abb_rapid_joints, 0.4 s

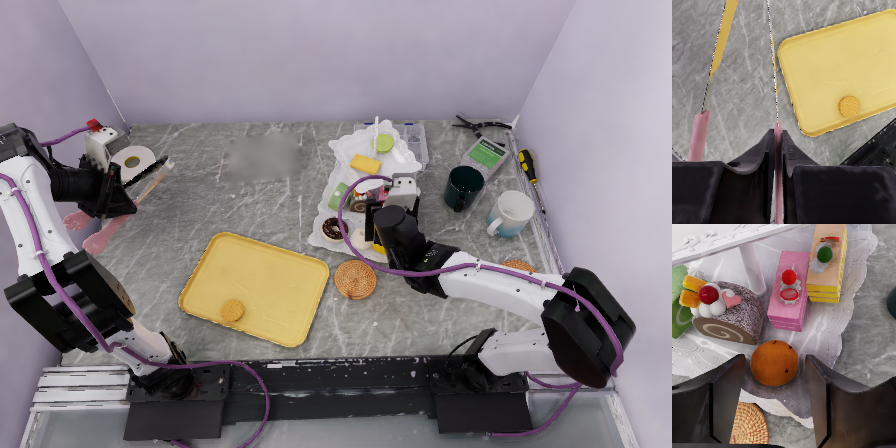R joints 45 73 36 10 39 18, 312 -125 156, 93 6 -36, 6 -100 1, 55. L joints 33 89 94 -86 43 63, 279 376 257, 46 -52 -72, -60 -78 18, 5. Camera -192 7 941, 52 -3 -85, -3 -100 2
T_ROB_R: MoveAbsJ [45.4,73.2,35.7,9.8,38.7,17.8], vmax, fine, tool0;
T_ROB_R: g_MoveTo 54.7;
T_ROB_L: MoveAbsJ [33.1,89.2,93.7,-86.4,43.4,63.2], vmax, fine, tool0;
T_ROB_L: g_MoveTo 5.2;

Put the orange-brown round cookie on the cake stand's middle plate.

T_ROB_R: MoveAbsJ [49.1,64.9,42.5,-2.1,42.5,19.2], vmax, fine, tool0;
T_ROB_R: g_MoveTo 55.2;
T_ROB_L: g_MoveTo 0.0;
